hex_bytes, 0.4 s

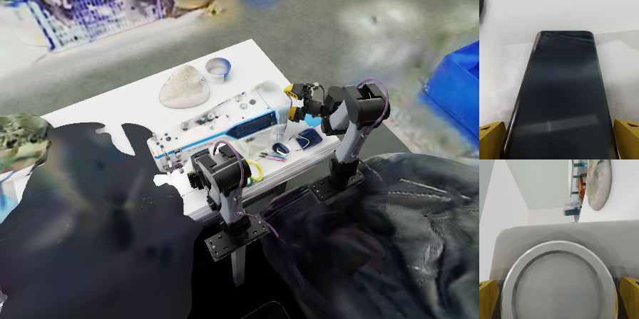R 173 932 830, -94 1 33, 0 100 -3, 93. L -131 1080 616, -30 53 79, 93 -1 36, 80. Camera 1100, 0 85 52, 100 0 0

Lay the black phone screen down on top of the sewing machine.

8007FF8007FF8008010007FA8008028008008004C1
